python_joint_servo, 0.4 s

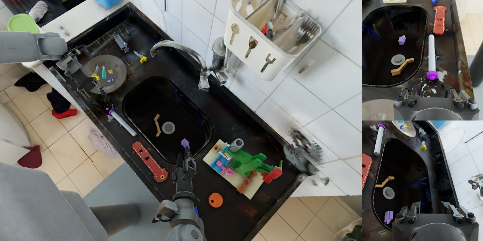R joints 30 20 -105 131 16 -15 15, 406 -48 317, 59 65 -48, 67 -7 74, 43. L joints -35 -4 104 -87 -37 -23 56, 316 369 203, 4 -69 -72, -100 -6 -1, 42. Camera 293 -157 1080, 23 25 -94, 73 -68 0
right.servo_j([0.519, 0.347, -1.824, 2.295, 0.273, -0.261, 0.255])
right.gripper.move(0.043)
left.servo_j([-0.613, -0.067, 1.807, -1.512, -0.651, -0.410, 0.980])
left.gripper.move(0.042)

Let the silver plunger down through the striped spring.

right.gripper.move(0.044)
left.servo_j([-0.596, -0.076, 1.819, -1.491, -0.653, -0.432, 0.968])
left.gripper.move(0.043)
